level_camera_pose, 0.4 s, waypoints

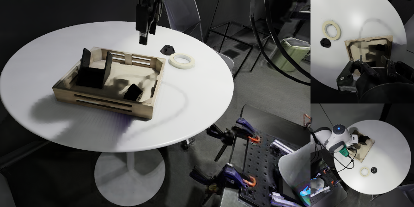R -2 198 480, -5 100 6, -29 4 -96, 65. Camera 384, 6 69 73, 100 -9 0
R499550370495600506471504404065

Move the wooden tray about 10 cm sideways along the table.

R491555388497600504476503403055
